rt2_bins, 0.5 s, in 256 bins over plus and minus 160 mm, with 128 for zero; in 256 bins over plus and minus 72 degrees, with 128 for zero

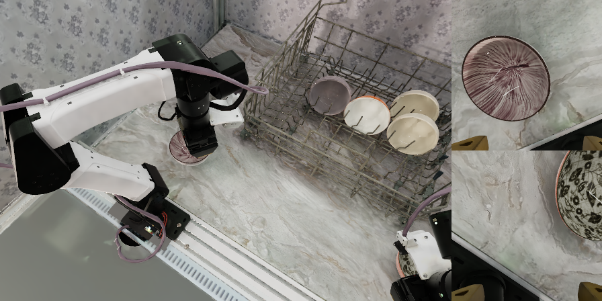R 111 -260 137, 12 -9 -99, 71 -69 15, 56. L 153 259 168, 12 12 -99, -58 -80 -17, 55. Camera -127 9 706, 45 28 -85, 54 -84 1

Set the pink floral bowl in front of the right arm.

1 128 128 128 128 128 128 101 128 128 128 128 128 128 103
